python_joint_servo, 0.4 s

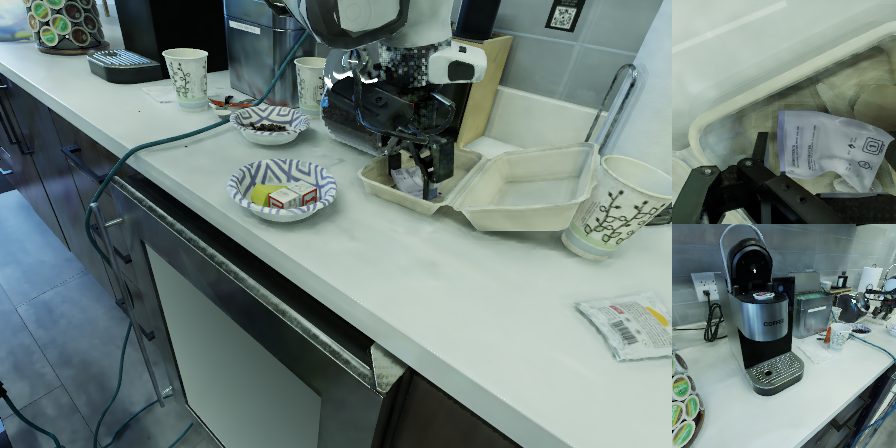R joints -30 57 -3 -58 4 127 -15, 709 -433 14, 17 -9 -98, 33 94 -3, 84. Camera 218 -685 302, 64 52 -57, 67 -74 7
arm.servo_j([-0.522, 0.994, -0.051, -1.012, 0.069, 2.222, -0.256])
arm.gripper.move(0.084)

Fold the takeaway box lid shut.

arm.servo_j([-0.531, 0.985, -0.042, -1.005, 0.094, 2.206, -0.272])
